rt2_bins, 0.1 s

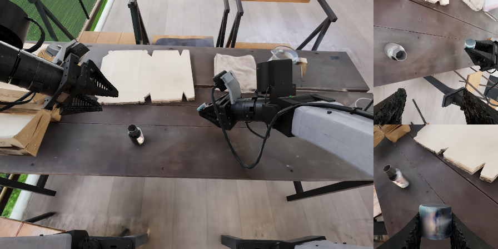R 349 -48 126, 32 77 -55, 75 -56 -35, 31. L 301 184 230, 16 -62 -77, 12 -76 64, 65. Camera 72 8 537, 49 -1 -87, 2 -100 2

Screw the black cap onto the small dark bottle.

0 125 139 130 131 124 142 255 128 126 127 125 130 128 81
